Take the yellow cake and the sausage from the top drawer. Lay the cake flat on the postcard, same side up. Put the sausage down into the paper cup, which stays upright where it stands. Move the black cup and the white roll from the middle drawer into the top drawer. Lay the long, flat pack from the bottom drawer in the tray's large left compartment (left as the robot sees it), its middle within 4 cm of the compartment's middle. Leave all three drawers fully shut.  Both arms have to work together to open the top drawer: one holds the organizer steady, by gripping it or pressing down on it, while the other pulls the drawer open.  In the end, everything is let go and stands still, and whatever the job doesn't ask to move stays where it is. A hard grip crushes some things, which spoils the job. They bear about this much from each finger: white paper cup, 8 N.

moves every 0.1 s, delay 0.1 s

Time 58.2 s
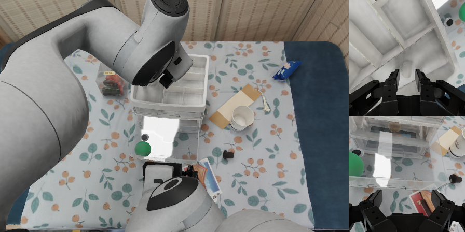C567 R499693290518577561598484491083e546553214 L479665348479597513437497423029e444564238

R507507543 L504501495491499485500
R507508547498498499500 L506504495488499482500
R507508550498497499500 L506507496490500484500
R506508549498497499500 L507509497492501488500
R504509537498497499500 L508506498494502492500
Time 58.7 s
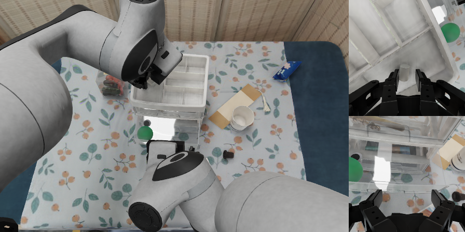C567 R501692305518577561598484490083e548556223 L478667346494600504440500420029e441564239

R503509532498497499500 L508511497496502495500
R502508527499497500500 L508514496496503496500
R501507523499497500500 L508516496497503496500
R501506522 L508519495497503496500
R501505520499497499500 L508522494497503497500
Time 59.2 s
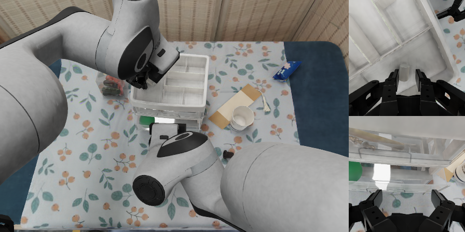C567 R502693316518577561598485490083e549559230 L478667346497600503440500420029e440565239

R501505518499497499500 L508523494497503497500
R501505515499497499500 L508524494497503497500
R501505514499497499500 L508525494497503497500
R501505513499497499500 L507526493497503497500
R502505513 L507527493497503497500
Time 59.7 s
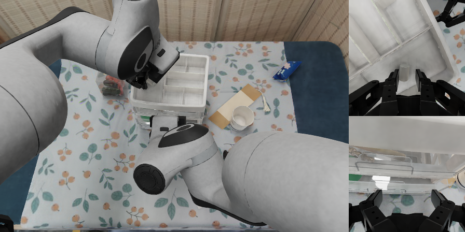C567 R502693320518578560598484490083e550560233 L478667346497600503440501420029e440565239

R502504512 L507527493497503497500
R502504511 L507527493497503497500
R502504508 L507527493497503497500
R501504506 L507527493497503497500
R501504505 L507527493497503497500
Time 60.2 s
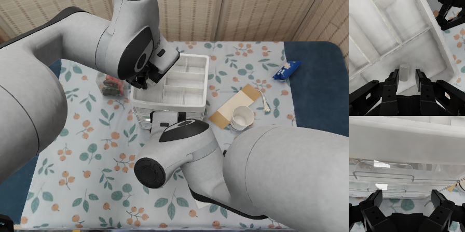C567 R502693323518578560598484491083e550561235 L478667346497600503440501420029e440565239

R501504504 L507527493497503497500
R501504504 L507527493497503497500
R501504504 L507527493497503497500
R501503503 L507527493497503497500
R501502503 L507527493497503497500
